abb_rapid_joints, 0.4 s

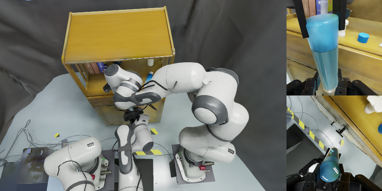R joints -27 11 78 -130 -18 126 17, 329 68 95, 1 -10 -99, 71 -70 8, 39. L joints 21 -75 -121 -160 -33 166 -95, 331 55 -6, 87 26 -42, 33 -94 10, 35. Camera -138 -15 1081, 46 -2 -89, -8 -100 -2
T_ROB_R: MoveAbsJ [-27.1,11.0,78.3,-129.8,-17.7,125.7,16.6], vmax, fine, tool0;
T_ROB_R: g_MoveTo 38.6;
T_ROB_L: MoveAbsJ [21.1,-74.9,-120.8,-160.0,-32.6,165.7,-95.4], vmax, fine, tool0;
T_ROB_L: g_MoveTo 34.6;

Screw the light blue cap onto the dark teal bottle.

T_ROB_R: MoveAbsJ [-29.0,10.3,80.3,-129.5,-16.6,125.1,16.0], vmax, fine, tool0;
T_ROB_R: g_MoveTo 56.1;
T_ROB_L: MoveAbsJ [21.3,-74.8,-120.9,-159.9,-32.6,165.8,-95.4], vmax, fine, tool0;
T_ROB_L: g_MoveTo 0.0;
